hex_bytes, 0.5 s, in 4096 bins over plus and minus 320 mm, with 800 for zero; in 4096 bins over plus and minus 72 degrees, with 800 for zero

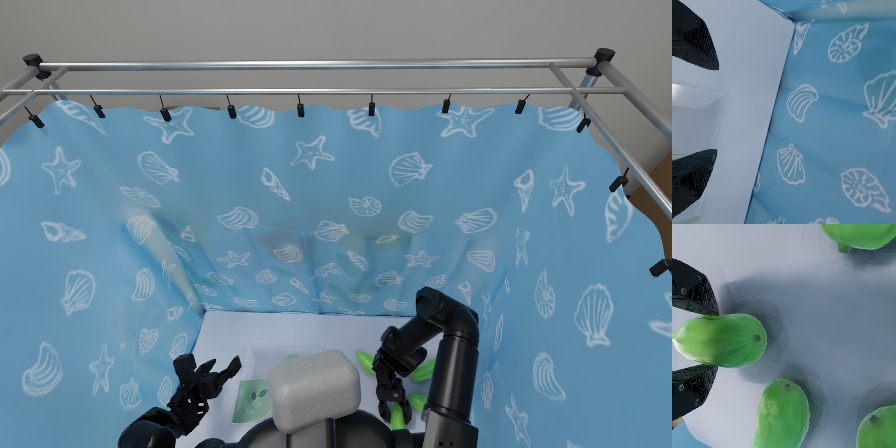R 172 1285 201, 22 81 -54, 93 -34 -14, 48. L -397 1110 359, 11 62 77, 97 -23 5, 79. Camera 1313, -2 77 64, 100 3 0

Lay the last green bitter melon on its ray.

7C27FE6F780080480339080080080080080080021A
